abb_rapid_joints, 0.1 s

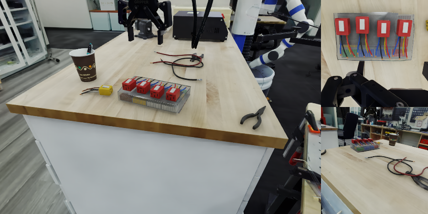R joints 31 20 -14 -93 5 113 94, 624 211 173, -1 0 -100, 98 20 -1, 88. Camera 279 625 312, 48 -68 -56, -82 -58 0
MoveAbsJ [30.8,20.3,-14.1,-93.5,4.9,113.5,93.6], vmax, fine, tool0;
g_MoveTo 87.8;

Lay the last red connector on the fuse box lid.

Stop;
